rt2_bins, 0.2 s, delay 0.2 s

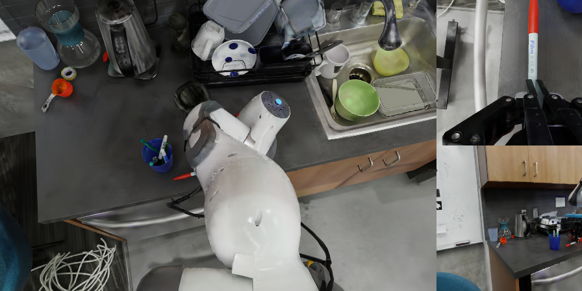R 376 -57 48, -2 39 -92, 100 7 1, 8. Camera 99 -11 932, 36 -8 -93, -20 -98 1

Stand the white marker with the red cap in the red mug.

0 149 104 154 105 118 137 255
